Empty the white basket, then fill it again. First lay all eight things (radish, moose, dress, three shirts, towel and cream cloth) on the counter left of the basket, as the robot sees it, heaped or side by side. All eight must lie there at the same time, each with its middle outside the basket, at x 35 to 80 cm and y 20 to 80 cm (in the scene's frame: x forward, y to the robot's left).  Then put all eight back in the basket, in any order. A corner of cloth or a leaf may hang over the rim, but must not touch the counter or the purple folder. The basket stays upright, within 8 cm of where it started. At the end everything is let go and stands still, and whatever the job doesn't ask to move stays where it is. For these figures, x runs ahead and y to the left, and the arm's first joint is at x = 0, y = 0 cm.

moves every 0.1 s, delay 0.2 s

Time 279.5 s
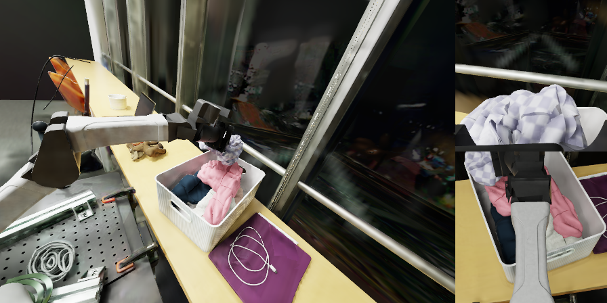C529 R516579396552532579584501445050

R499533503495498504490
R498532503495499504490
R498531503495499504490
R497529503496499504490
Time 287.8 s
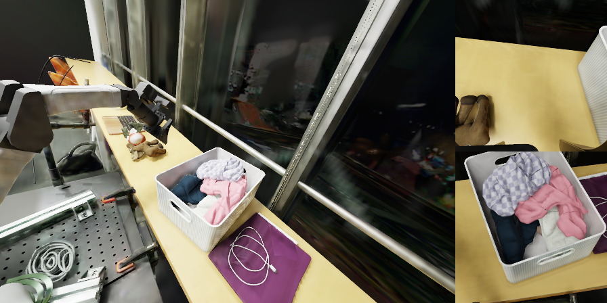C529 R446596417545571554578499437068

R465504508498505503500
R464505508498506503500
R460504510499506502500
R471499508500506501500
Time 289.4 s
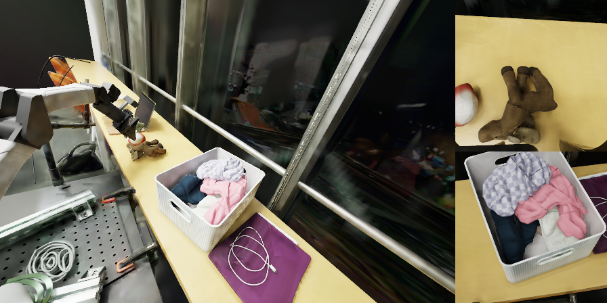C529 R406608430549572548572497431068

R487493510507504498500
R486493509506503498500
R485494509506502498500
R486493509506502499500
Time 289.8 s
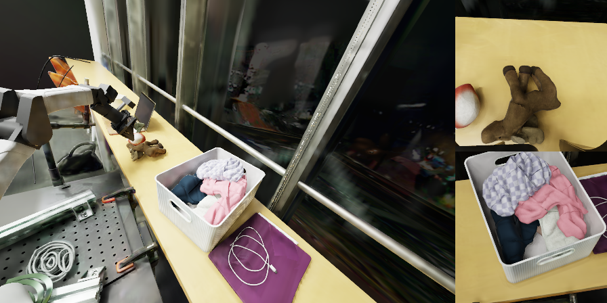C529 R404610431552570548570496429068

R487491509507503499500
R488491509507503499500
R491491508506502499500
R492490507506502500500
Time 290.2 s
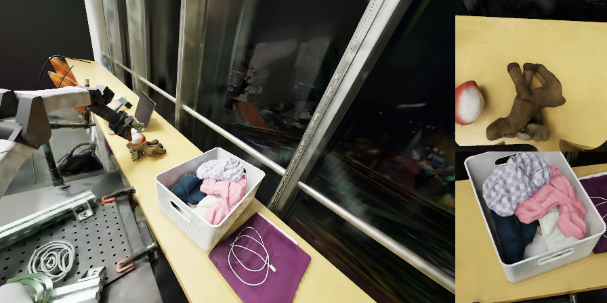C529 R401611432554569548570496429068

R494489506505502500500
R495488506505502500500
R495488506505501500500
R495488505505501500500
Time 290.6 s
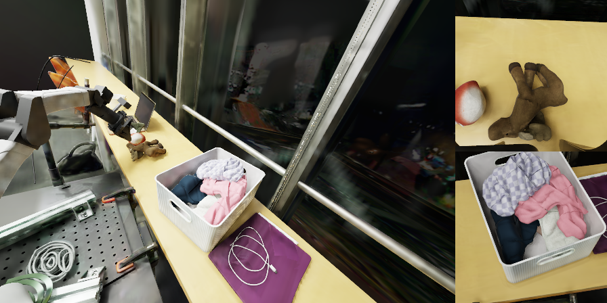C529 R400611433554569548569496428068

R495489504504501500500
R496489504504501500500
R497491503503500500500
R500496500
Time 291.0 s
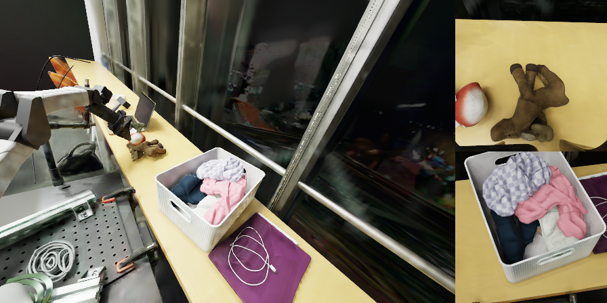C529 R399610434555567550569497428068

hold
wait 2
R507511505501502501500
R512522511502503503500
R516534517503504504500
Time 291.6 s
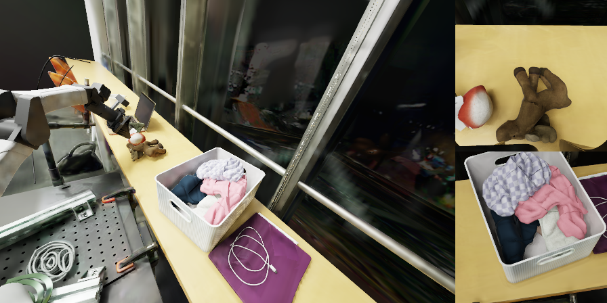C529 R398609435555566551569499427068

R521547520503505505500
R521549517501505505500
R516547514500503505500
R510540513500501504500
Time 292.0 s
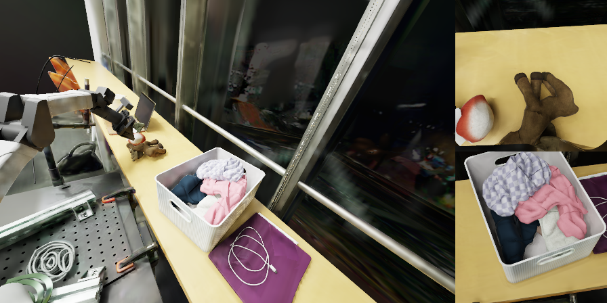C529 R402614439556565552566504425068

R507534514502500503500
R506533513502499503500
R508535512
R510538510
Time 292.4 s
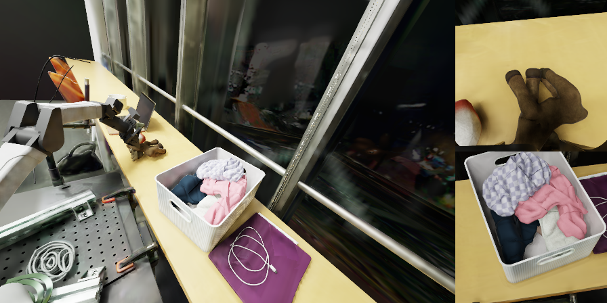C529 R406624442556565551564505423068

R509535506
R507530504497499502500
R505528501496499502460
R504524500496498502460
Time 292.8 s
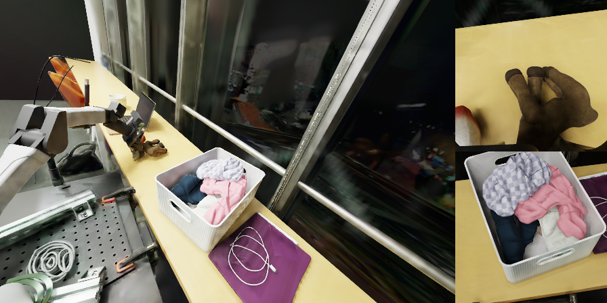C529 R408628445556564553563508423068

R503519499497498502460
R503521495495498501465
R503527491492498501484
R503528489491498501500
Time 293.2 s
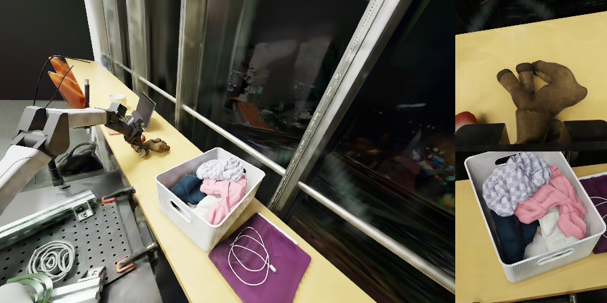C529 R408628448556561555563512423008

R503526489491499501500
R503524490492499501500
R502509488493500500500
R502494486494500499500
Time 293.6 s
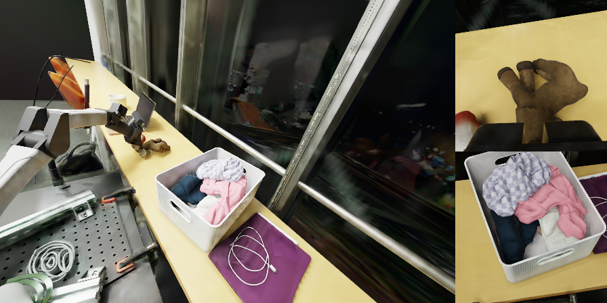C529 R408629448555562556564512424000

R502472483496500498500
R501450481498500496500
R501435482501500495500
R501419491507501494500
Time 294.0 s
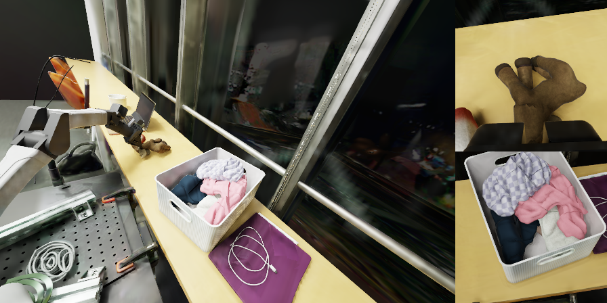C529 R408630446555565553564508424000

R500418501513501495500
R500423507515502495500
R499431511516502496500
R499441511514502497500
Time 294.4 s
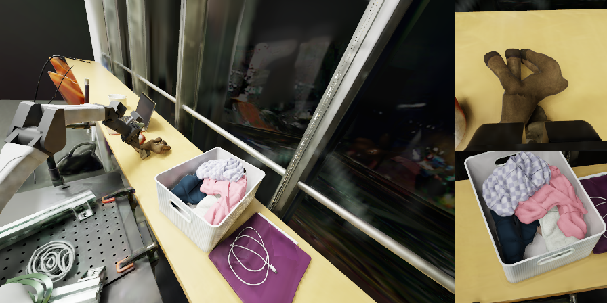C529 R409626439556568548565499424000

R498444511514502497500
R497443512515501497500
R497446512515501498500
R499453511513501498500
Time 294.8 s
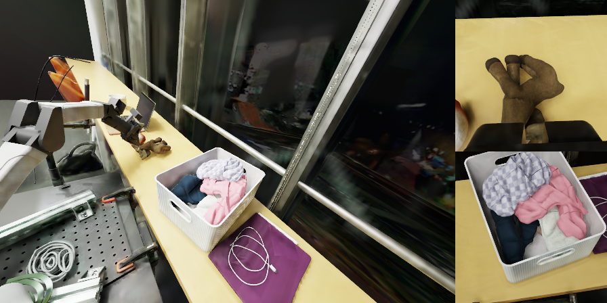C529 R410623439557567548565499424000

R498468510510501499500
R497487507505500500500
R496505502
R497513498497499501500
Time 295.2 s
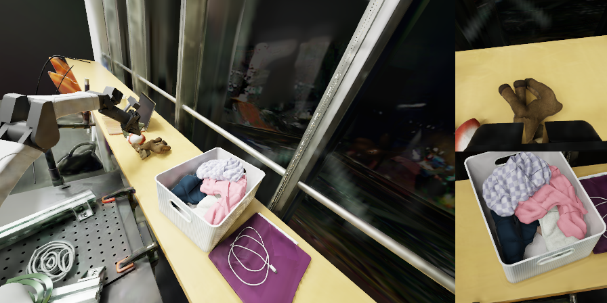C529 R411608442560558555564508423000

R499513498497500501500
R499513498497500501500
R499512498497500501500
R499512498
R499512498
R499511498
R500511498
R500510498
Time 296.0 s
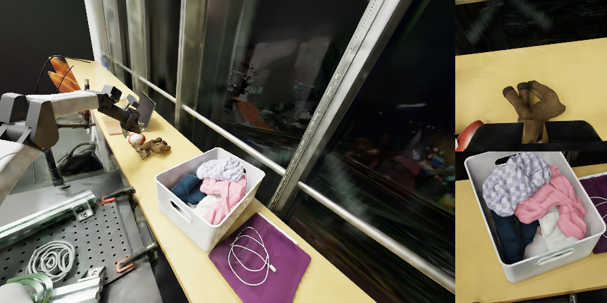C529 R410607443560558556564509423000

R499509499
R500506499
R500503500
hold
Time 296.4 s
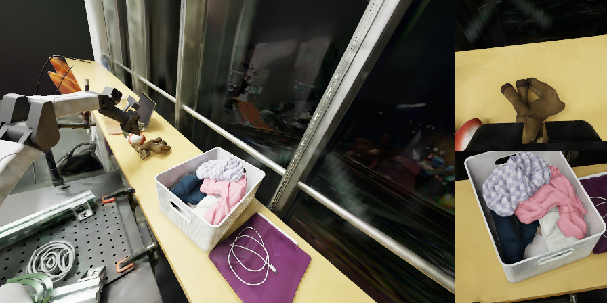C529 R410610442559559555564507423000

R500496501
R500496501
R501496501
R501496501
R500496501
R500496501
R500496501
R500496501
R502498501504501504514
R505500501507502508508
R507502501510504513512
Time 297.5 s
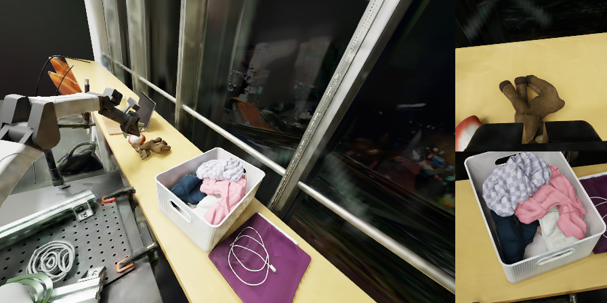C529 R410611442559560554564507423000

R511495501515506517500
R515483505519509520515
R516475507522510522507
R513472511523510523514
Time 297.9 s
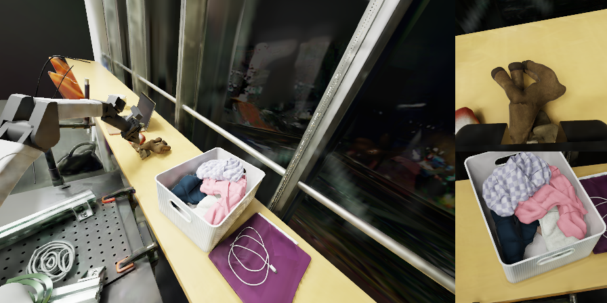C529 R410620439553567553560515421014

R510477509522510523508
R508482508519510523513
R508486507518510523507
R509486506516510524514
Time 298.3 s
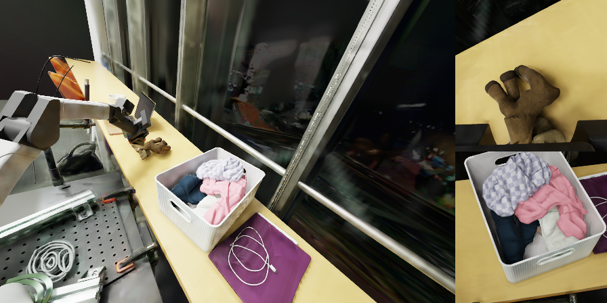C529 R415620440545569557544538419030

R510484505516510524508
R511482506515511524514
R511482505514511523507
R507480505512508517505
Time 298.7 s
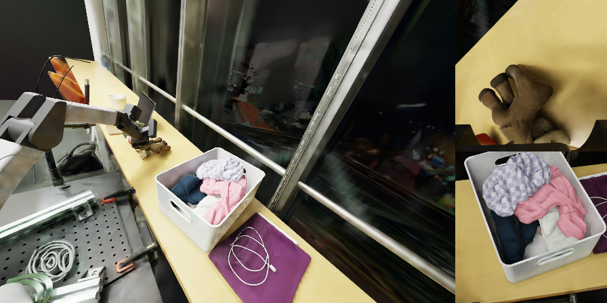C529 R418623440535573559524554419047

R505483504510507515507
R504485503509507514507
R506485503508508515506
R507486502507506511500
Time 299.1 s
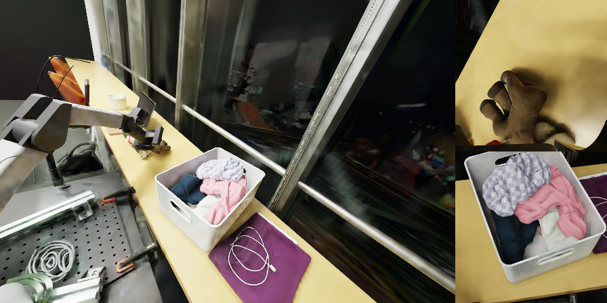C529 R420623441528574561506562422058

R509488501506507511506
R509491501505507512506
R507492501505506510500
R506493500504504507500
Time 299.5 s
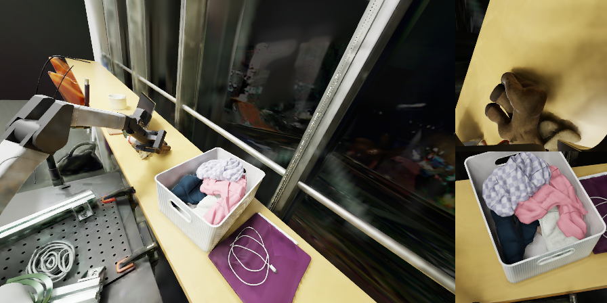C529 R421622441523574563493566425065

R505494500502503504500
R503495500
R504495500
R504496499
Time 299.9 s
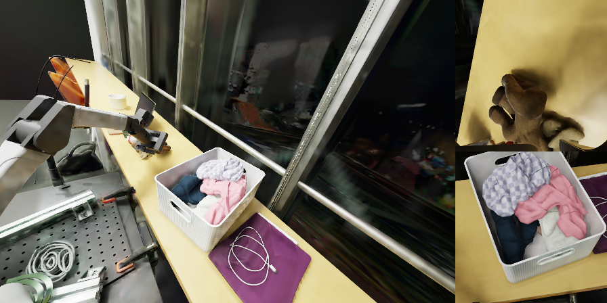C529 R422621442520574564486567427068

R504496499
R503496499
R503496500
R501496500
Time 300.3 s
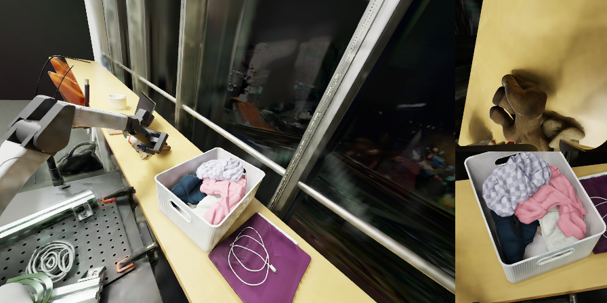C529 R422621442520574564485567427068

R500497500
R500497500
R500497500
R500497500
R500497500
R500497500
R500497500
R500497500
R500497500
R502505507
R504512515
R506519522
R507531526
R505545519496500501500
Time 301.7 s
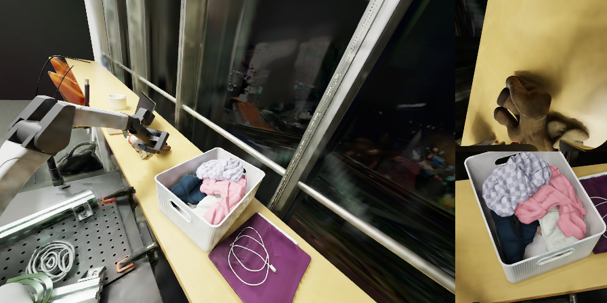C529 R424619444521572566485569429068

R503550512494500501500
R502546508493500501500
R502540509495500501500
R503539510495500501500
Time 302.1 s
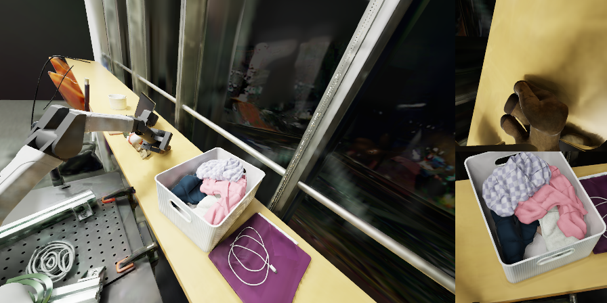C529 R426623451521570568485571431068

R502539509495500501500
R501537506495500501500
R500534501495500501500
R499530498495500501460
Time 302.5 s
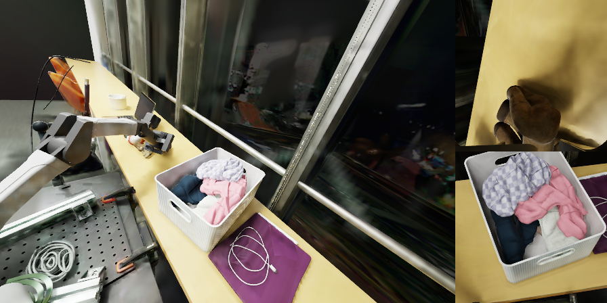C529 R427627455522570568485571431068

R499526499495500501460
R499527498495500501460
R499527498495500501460
R499527498495500501460
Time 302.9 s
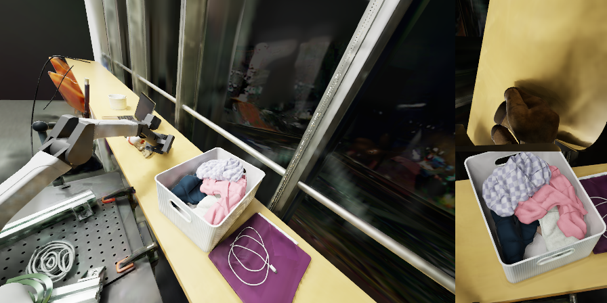C529 R427628455521570568485571431052

R499526498495500501460
R498513493495500501490
R497499488495500501490
R495478483496500501490
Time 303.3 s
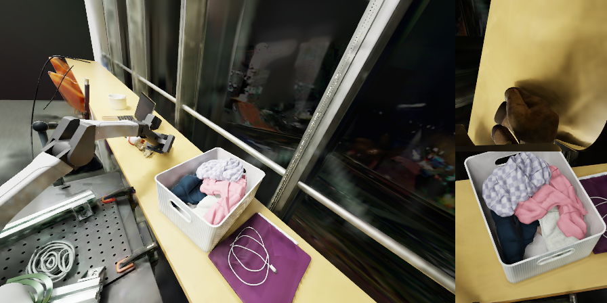C529 R427628456521570568485571432052

R494458479496500500490
R494446477497500500490
R495435479500499499490
R497440487503499498490
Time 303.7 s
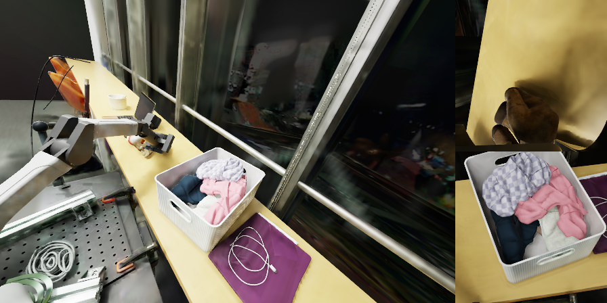C529 R427627454520573566484569429052

R499447494505500497490
R500457497506500497490
R501463499506500498490
R501463500506500497490
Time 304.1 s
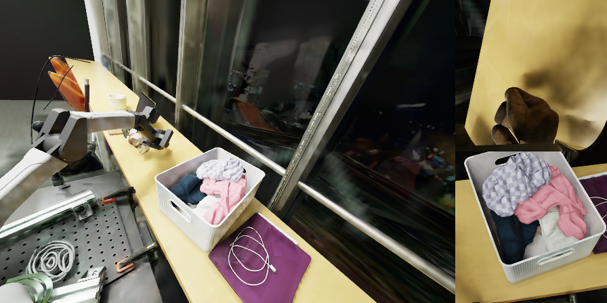C529 R425620450520575563484566426052

R501460501507500497490
R501461502507500497490
R501467502507500498490
R501479502505500498490
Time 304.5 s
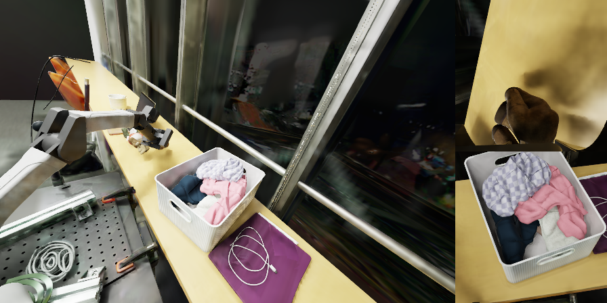C529 R425618449520575563484566427052

R501494502
R501506503
R500510501
R500510501
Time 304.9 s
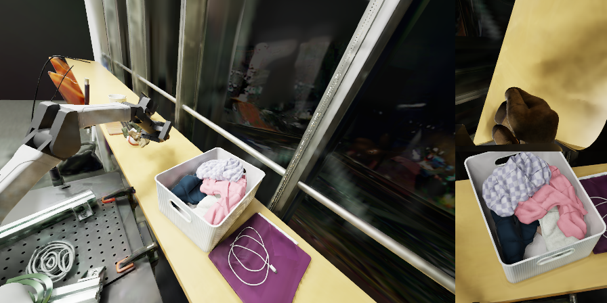C529 R425608449522570568485571431052

R500510501
R500508501
R500507502
R500507501
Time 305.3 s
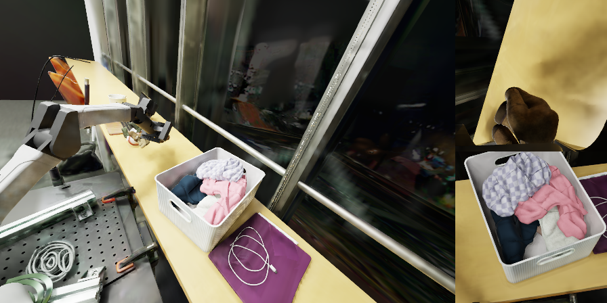C529 R426609449522571567486571431051

R500507501
R500507501
R500506501
R500503500
hold
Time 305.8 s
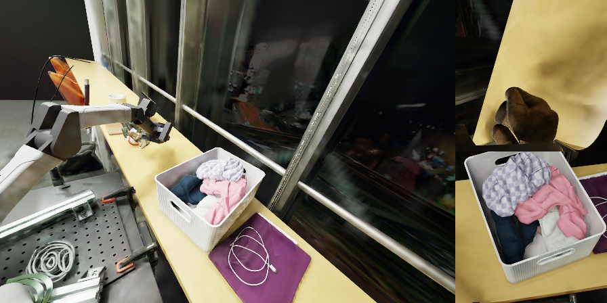C529 R426610450522571567485570430051

R500495500
R500495500
R500495500
R500495500
R500495500
R500495500
R500495500
R500495500
R505483494501502500490
R510471488501505500490
R518453479501510500490
R525435470502514500490
